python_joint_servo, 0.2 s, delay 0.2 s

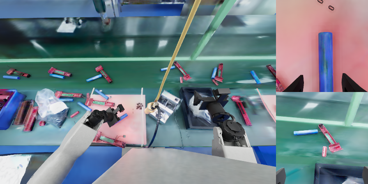R joints 35 -8 -11 145 -6 -37 3, 399 -292 292, 95 -4 -30, 0 -99 11, 89. L joints -27 41 -8 -130 -15 54 51, 317 202 82, 25 -35 -90, -84 -55 -2, 44. Torso joints -227. Base. Head 0 62. Camera 160 59 748, 46 1 -89, 1 -100 0
right.servo_j([0.619, -0.139, -0.198, 2.528, -0.102, -0.653, 0.044])
right.gripper.move(0.089)
left.servo_j([-0.479, 0.713, -0.132, -2.265, -0.263, 0.944, 0.889])
left.gripper.move(0.044)
torso.move(-0.227)
base.move(0.000, 0.000, 0.000)
head.move(0.000, 1.084)

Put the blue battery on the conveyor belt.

left.servo_j([-0.484, 0.587, -0.098, -2.260, -0.461, 0.946, 1.048])
left.gripper.move(0.045)
